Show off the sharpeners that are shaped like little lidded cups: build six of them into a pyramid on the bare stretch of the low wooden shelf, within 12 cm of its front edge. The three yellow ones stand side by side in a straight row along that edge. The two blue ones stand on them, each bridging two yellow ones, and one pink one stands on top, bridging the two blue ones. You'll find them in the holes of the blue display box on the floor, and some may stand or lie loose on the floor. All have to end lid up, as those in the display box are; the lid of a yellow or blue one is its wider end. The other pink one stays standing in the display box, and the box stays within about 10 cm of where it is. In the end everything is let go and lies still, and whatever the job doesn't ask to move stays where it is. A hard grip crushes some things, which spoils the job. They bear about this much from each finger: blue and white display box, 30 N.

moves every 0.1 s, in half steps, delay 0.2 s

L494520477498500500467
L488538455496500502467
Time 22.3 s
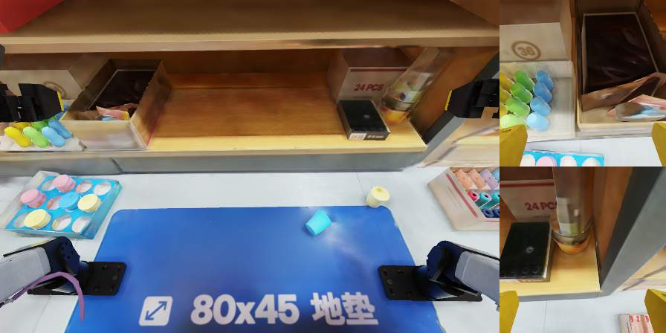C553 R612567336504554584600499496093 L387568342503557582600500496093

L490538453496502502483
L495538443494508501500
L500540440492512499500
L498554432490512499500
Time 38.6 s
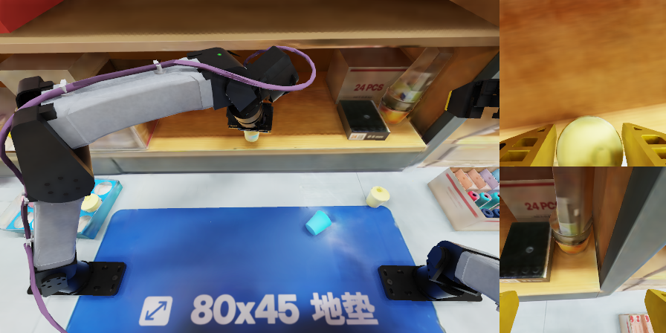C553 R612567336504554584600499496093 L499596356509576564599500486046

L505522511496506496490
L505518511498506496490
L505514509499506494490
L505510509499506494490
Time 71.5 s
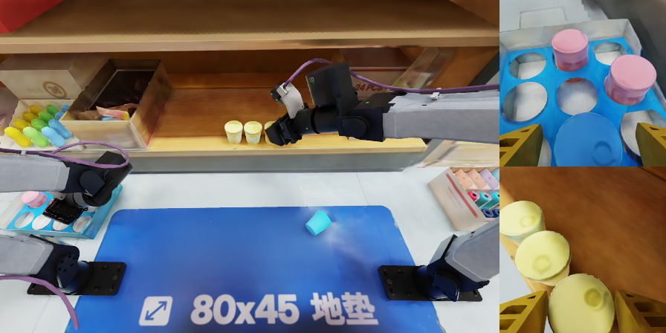C553 R514597353436554554564498577047 L372629315418552523526498596068

hold
hold
hold
R500502500498500500514 L500500498498500500460
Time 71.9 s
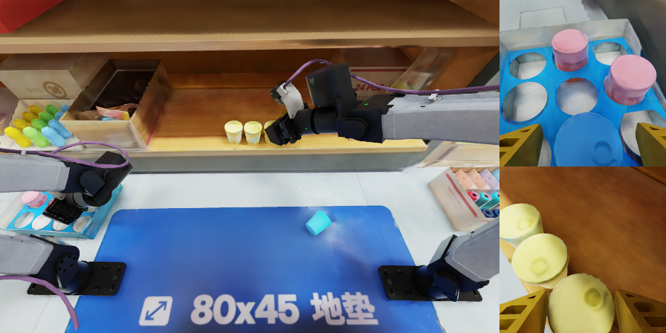C553 R514597353436553556564498576047 L372629315418552523526498596068

R500504500498500500513 L500500498498500500460
R500502500498500500512 L498500498498500500460
L500500498498500500460
L500500500500500500460
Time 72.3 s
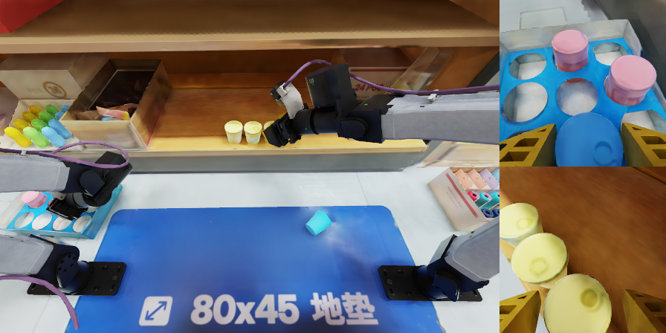C553 R514598354436553555565498576059 L372629315418552523526498596045

L500500500500500500460
R515500489
R530500481
R550500462 L498484496
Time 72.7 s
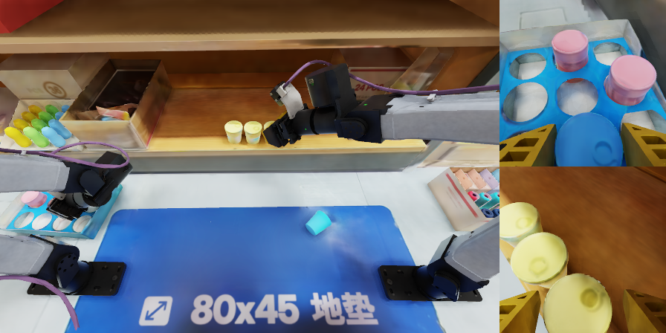C553 R514598354436554555565498576059 L372629315418552523526498596045

R561478451504502502500 L499466492
R564464456502514500500 L497450492
R566466464496528496500 L499438494
R563484466487540489500 L506422499500506500490
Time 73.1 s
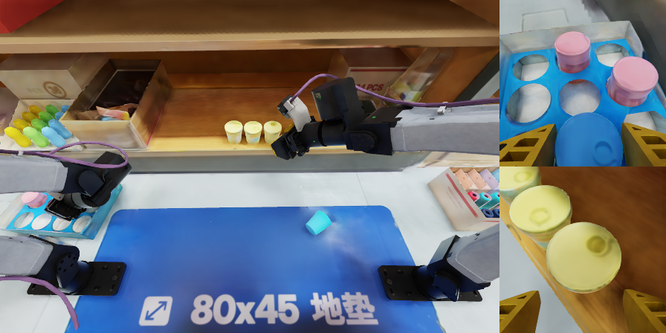C553 R520603347438557554565499576059 L372628314418552523526499596045

R566506458478546482500 L514412499498512500490
R558514455476544480500 L538416501496522500490
R558508459478544482500 L558428501494528499490
R553494471481542484500 L562444498492526501490
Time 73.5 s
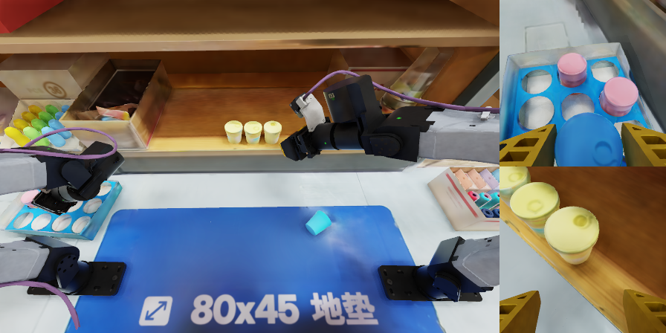C553 R526600342449562560576500565059 L373617315419552527529496595045

R544478476485540489500 L566456498496520500490
R538468479489538493500 L570466502496516498490
R538474475487538493500 L578472507496518498490
R536480481491528493500 L552478501498508496490
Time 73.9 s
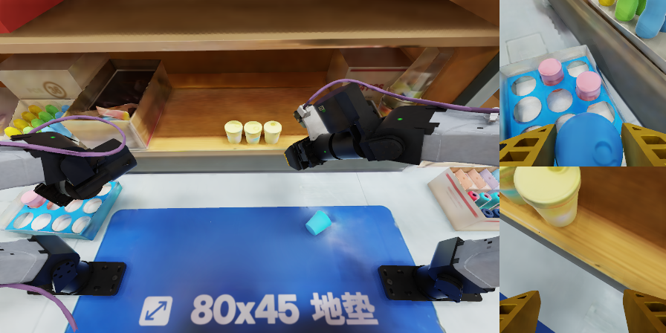C553 R531603337465572559586500551059 L384609318424551541547499588045

R534482481489528493500 L552482499499508494490
R534484479489530493500 L560482502499510494490
R530482475485532491500 L579480509496518496490
R528488478489526491500 L560484506498512496490
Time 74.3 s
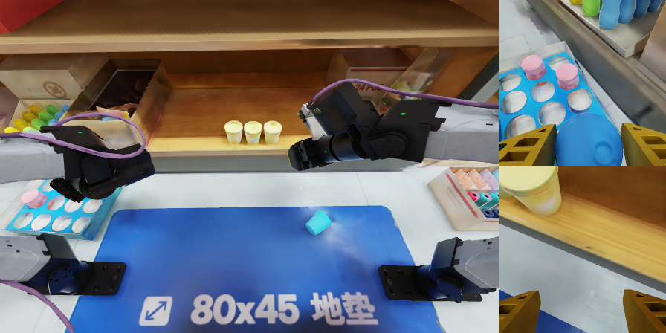C553 R533603334474577559592501539059 L395607321429551548555499583045

R530496479487528489500 L558482503496510496490
R534502477483530488500 L564482502496512498490
R532498475481532488500 L582478508496518498490
R530494481487526491500 L560482504496514498490
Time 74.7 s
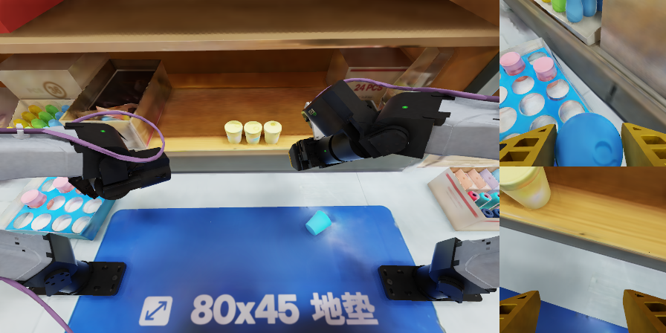C553 R534602331482581556596502527059 L406605323434551556564498577045

R532496477485526491500 L558480501496514498490
R535498473483528490500 L564478502494516499490
R533498471481530490500 L582476506494522501490
R530496475485524491500 L560480504494516501490
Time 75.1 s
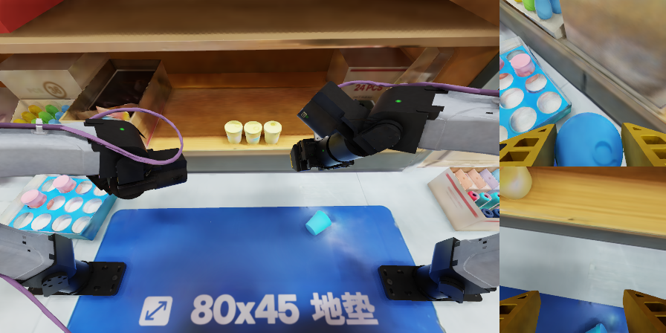C553 R536603329489585551599503515059 L417602326441551562571496570045

R532496475485526491500 L558478501494518503490
R533498473483528490500 L566476504493522505490
R533498471479530492500 L584470506495528506490
R531498473483524492500 L562476504495522506490
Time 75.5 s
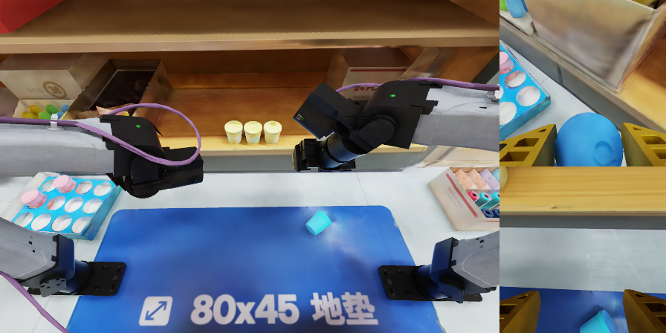C553 R537603327496588547600504502059 L428600328448552568577495563045

R531498469481524492500 L564474506498522504490
R529498467478526494500 L571472511498524504490
R527500464474528496500 L591466514500530502490
R527500468478522494500 L573472511502524502490
